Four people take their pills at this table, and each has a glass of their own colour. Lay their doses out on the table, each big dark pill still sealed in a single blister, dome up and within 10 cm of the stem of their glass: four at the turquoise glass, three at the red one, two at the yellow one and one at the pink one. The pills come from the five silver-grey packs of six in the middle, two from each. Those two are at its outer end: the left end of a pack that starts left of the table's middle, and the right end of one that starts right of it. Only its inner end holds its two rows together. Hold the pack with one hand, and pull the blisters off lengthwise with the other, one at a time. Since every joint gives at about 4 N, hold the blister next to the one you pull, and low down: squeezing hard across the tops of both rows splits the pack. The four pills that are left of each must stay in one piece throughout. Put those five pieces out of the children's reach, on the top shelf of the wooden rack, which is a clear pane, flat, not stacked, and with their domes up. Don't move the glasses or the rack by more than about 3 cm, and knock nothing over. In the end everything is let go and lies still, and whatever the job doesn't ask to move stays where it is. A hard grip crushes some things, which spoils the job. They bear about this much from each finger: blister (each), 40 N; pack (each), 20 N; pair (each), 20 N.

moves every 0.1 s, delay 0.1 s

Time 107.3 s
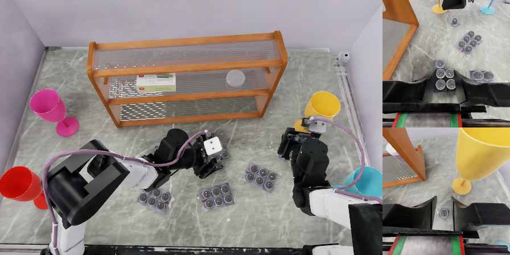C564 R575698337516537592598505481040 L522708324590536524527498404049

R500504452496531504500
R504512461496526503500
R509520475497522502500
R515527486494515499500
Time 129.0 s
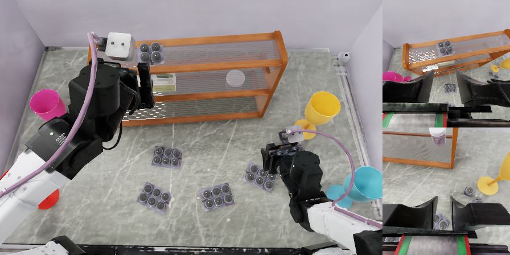C564 R551701329468540586594504533035 L470636338524532592597496476062

R400489494506448500500 L520575471502540506500
R401487488506448501500 L513578476503538505500
R402487483505448501500 L510578476505537504500
R405492478504449501500 L508576476506536503500
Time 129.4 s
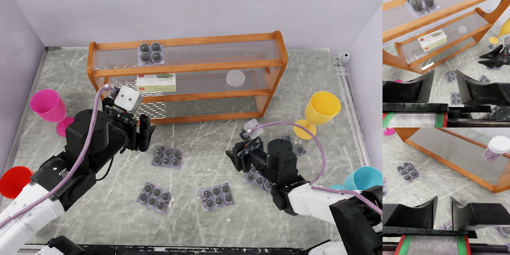C564 R522698329431535563568503573035 L469664329548539578585499448062

R408497475502450500500 L506573476507535502500
R422504478502459499500 L508567482508531502500
R434510481502467499500 L511564487508528501500
R458516484500479499500 L515551494506521501500
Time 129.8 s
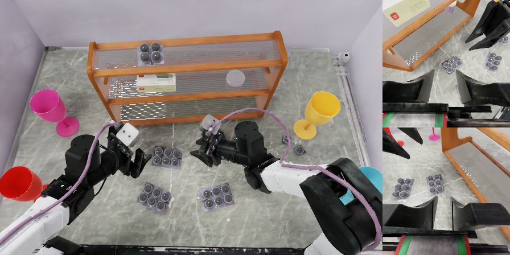C564 R496696327411532531533500594035 L466690322564542564570501429062

R474519488498488498500 L515538500506515500500
R488514491498493498500 L515517504506510499500
R492505495499495499500 L514509504505507499500
R493500496500495500500 L510506500503506499500
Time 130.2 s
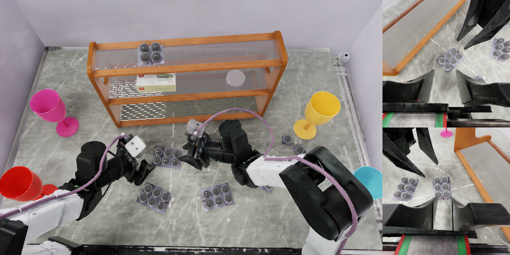C564 R491701325409534524526502596035 L468700322569542560565502424062

R493500496500496500500 L508506497501506499500
R495502495500496499500 L507508495500506500500
R495502494500496499500 L507509493499506500500
R496503495500496499500 L506510493498505501500
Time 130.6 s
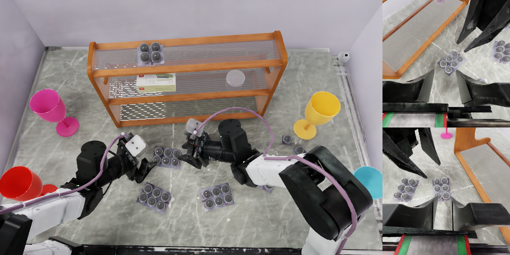C564 R490700326409533524525501597035 L468699324569539561564504424062

R497503495499497499500 L506511492497505501500
R499503496 L505510493497504501500
R500502498 L504507494498503500500
L503503496
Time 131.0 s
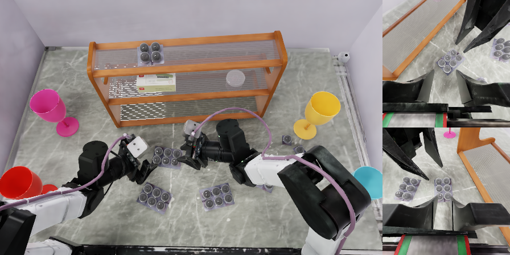C564 R490701324408534521522502597035 L469701322571541557562503422062

L501501498
hold
hold
hold
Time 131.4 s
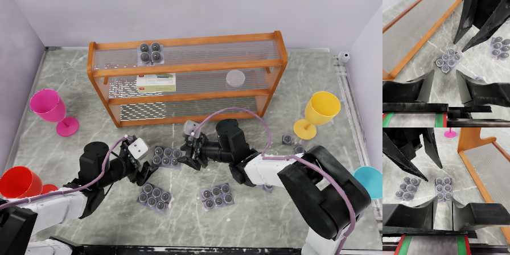C564 R489701324408534520522502597035 L470701322572541556561502421062

R490500501501498501531 L503501503500502500495
R480500501501495501531 L507502506500503501495
R472502503501494501522 L509507508498503501490
R473504502501494501500 L509506512498503501490
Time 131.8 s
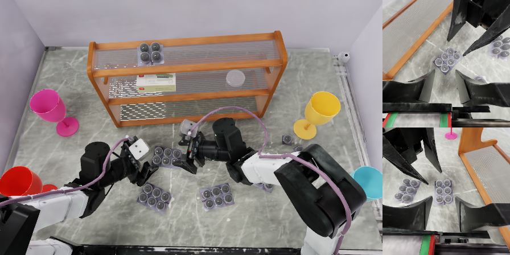C564 R484701325407533518519501598066 L471704321572543554559501420056

R481506502500496500500 L507502513499501500490
R489510501 L505503512499501501490
R494512501499499498500 L504503510499500501492
R496512501 L503504509498500501495
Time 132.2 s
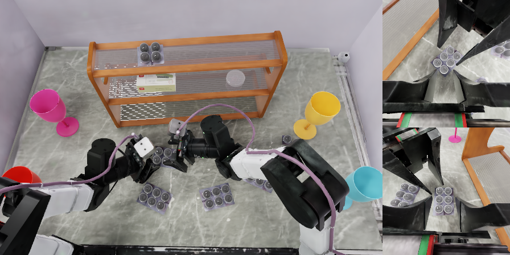C564 R479703326407533514515501599066 L472707323573546551558499419042

R497511501499499499500 L503504508
R498510502498500499500 L502501508
R499509502 L502499507
R500509502498500499500 L502495508
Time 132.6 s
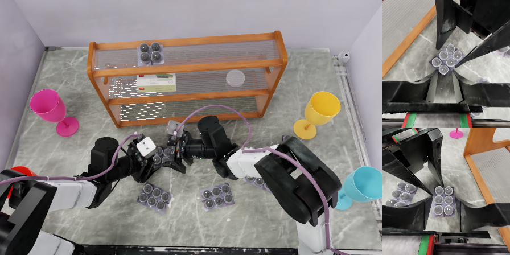C564 R478706326407535513515502599066 L472710322572548550558497419041

R500507501 L502493509
R500505501 L502493509
R501503501 L502493509
L501495507
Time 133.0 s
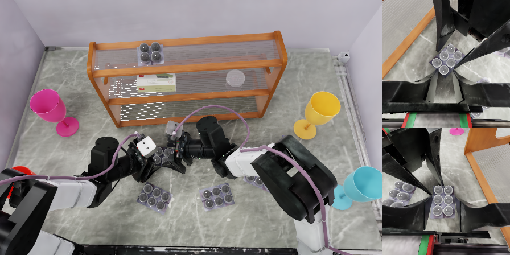C564 R478708326407535513514503599066 L472709324572547551558498419041

L500498503
hold
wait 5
R501499501500501500495 L499501500499500500495
R501499501500501500495 L499501500499500500495
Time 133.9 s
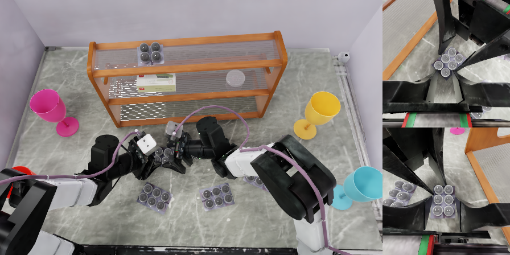C564 R478708326407536512514503599065 L473708325573546551558498419040

R501499501500501500490 L499501500499500500490
R501500501500501500490 L500501500499500500490
R500499500500501500490 L500501499499500500490
R500500500500500500490 L500501499499500500490
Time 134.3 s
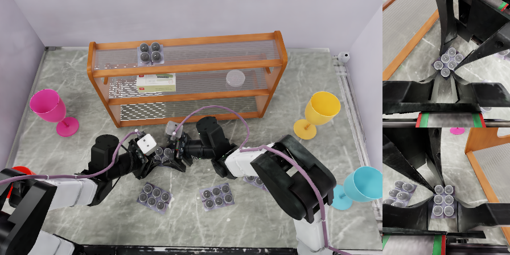C564 R478708326407536512514503599052 L473708325572546551558498419027

R500499500500500500490 L500501499499500500490
R501499501500501500490 L500501499499500500490
R500499501500501500490 L500501499499500500490
R500499500500501500495 L500500499500500500495
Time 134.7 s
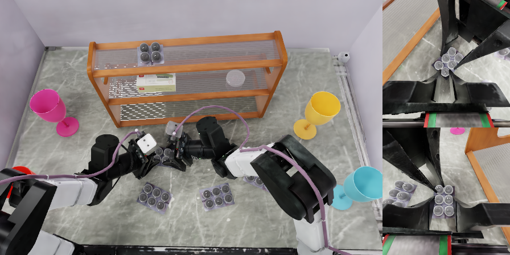C564 R478708326407536512514503599050 L473708325572547551558498419023

R501499501500501500495 L500501499500500500495
R501499501500501500495 L499501498499501500495
R501500501500501500505 L497502497499502500505
L494502497
L491502497
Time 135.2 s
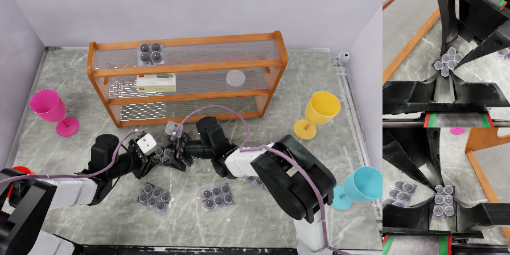C564 R478708326407535512514504599050 L473708325573547550558498418023

L486498498
L483493499
L481489501499496502500
R502500501 L480485503500493503500
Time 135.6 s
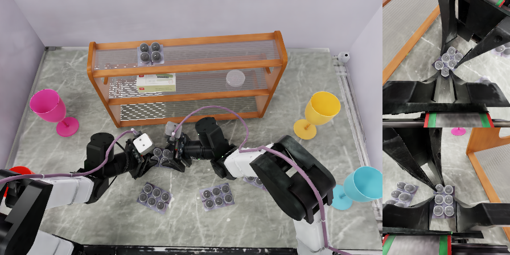C564 R477708326407535512515504599050 L469707324574547548556495418023

L470479510502484502500
R501501498 L456476519503474502500
R500500498 L434484529503459502500
L419495533501449501500
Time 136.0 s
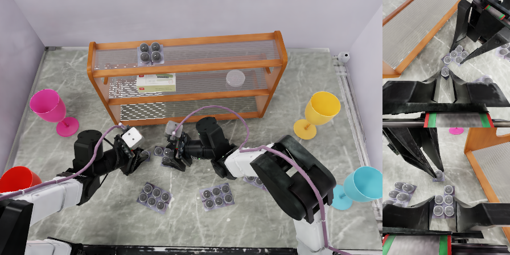C564 R478708326407536513515504599050 L460700329564545562570499429023

L409506527499444499500
L404505524500441499500
L402496519502441499500
L403488515504442500500
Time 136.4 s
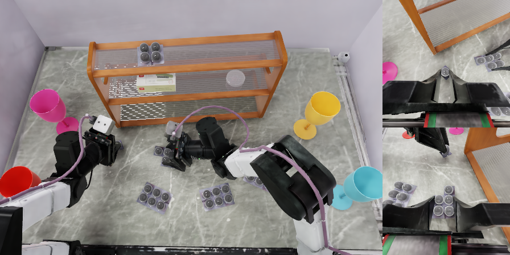C564 R478708326407536513515503599050 L431702337519549585598498479023

L413492512504448500500
L422495512506454500500
L445501514506467501500
L462506513506478501500
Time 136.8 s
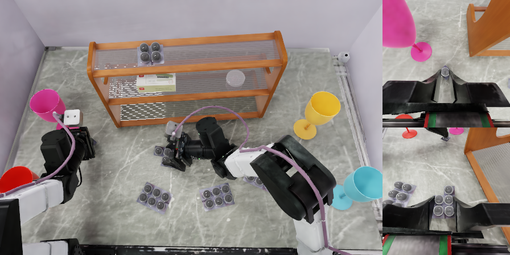C564 R478708326407536513515503599050 L413705338488551585599499515023

L478503510506487502500
L486498510507492502500
L489497505505493501500
L490497503504494501500
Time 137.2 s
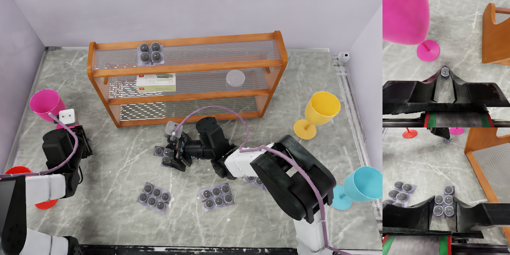C564 R478708326407536513515503599050 L411708341483550585598499520023

L491496501503494501500
L491496501503494501500
L491496500502494501500
L491496500502494501500
